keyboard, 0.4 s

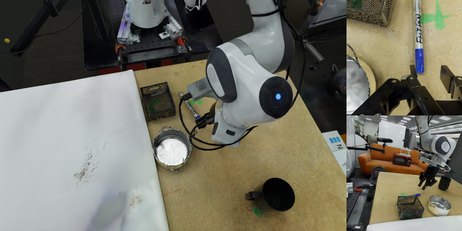R 112 630 327, -19 92 36, 89 0 46, 40. Camera 701, 0 88 47, 100 0 0

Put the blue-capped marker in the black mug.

> a6 f3 w9 q2
